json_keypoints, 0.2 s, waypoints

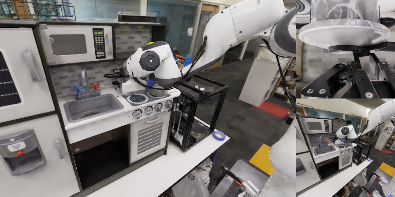R 767 131 657, 88 -21 -42, 23 97 0, 23. Camera 94 530 931, 66 -58 -49, -64 -77 5
{"arm": {"points": [660.9, 155.8, 707.2, 762.1, 110.3, 656.8, 771.8, 152.0, 656.8]}}

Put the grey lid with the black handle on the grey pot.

{"arm": {"points": [668.9, 153.2, 703.8, 773.4, 119.2, 654.4, 777.9, 139.2, 654.5]}}
